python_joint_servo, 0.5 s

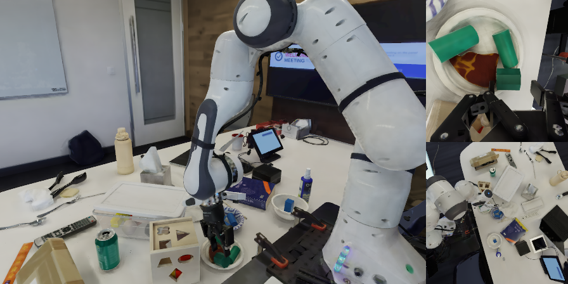R joints 16 39 1 -139 17 160 -88, 335 113 61, -33 1 -94, -94 3 33, 60. Camera -98 565 661, 69 -64 -34, -67 -74 2
arm.servo_j([0.281, 0.689, 0.017, -2.424, 0.288, 2.788, -1.537])
arm.gripper.move(0.060)

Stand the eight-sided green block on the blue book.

arm.servo_j([0.268, 0.744, 0.032, -2.405, 0.291, 2.825, -1.541])
arm.gripper.move(0.059)
